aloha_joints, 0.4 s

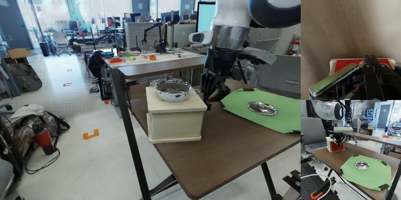R joints -20 39 33 -115 -30 150 -42, 587 159 72, 3 11 -99, -96 28 0, 7. Camera 270 452 300, 84 -30 -46, -35 -94 -2
[-0.355, 0.689, 0.576, -2.012, -0.526, 2.614, -0.726, 0.08]

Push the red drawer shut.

[-0.319, 0.733, 0.551, -1.964, -0.566, 2.593, -0.690, 0.08]
